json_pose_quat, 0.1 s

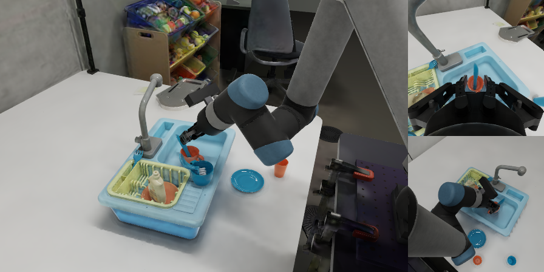R 581 -77 144, 61 -27 -75, -40 -92 0, 44. Camera 282 541 642, 31 -75 -59, -92 -39 0
{"arm": {"position": [0.581, -0.077, 0.144], "rotation": [0.073, 0.915, -0.192, 0.347], "gripper": 0.044}}

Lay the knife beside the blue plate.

{"arm": {"position": [0.582, -0.077, 0.143], "rotation": [0.074, 0.915, -0.193, 0.347], "gripper": 0.043}}
